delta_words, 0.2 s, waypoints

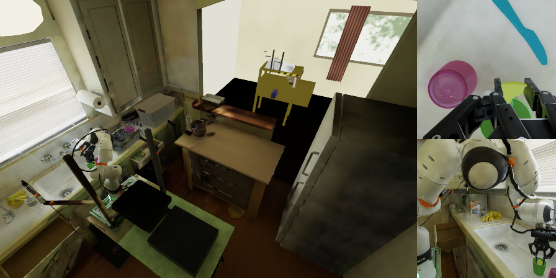R -1312 1635 1531, 25 97 4, 15 0 -99, 32. Camera 1755, 0 64 76, 100 0 0

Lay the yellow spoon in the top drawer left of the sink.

R right 2 up 1 near 1 tipaway 0 close 32
